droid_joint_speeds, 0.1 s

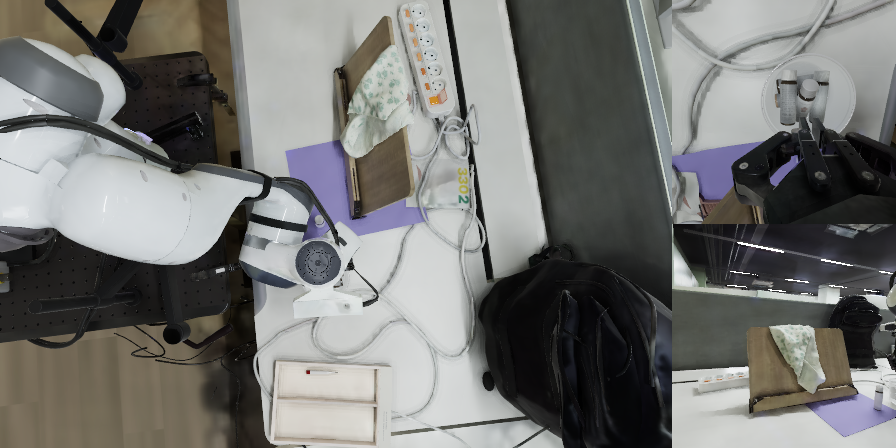R joints -59 23 21 -136 -18 156 -109, 409 -288 85, 0 1 -100, -100 8 0, 13. Camera 435 -314 1084, 1 12 -99, 99 -12 0

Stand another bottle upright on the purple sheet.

[-0.08, 0.08, -0.05, 0.14, 0.05, -0.06, 0.02, 0.64]
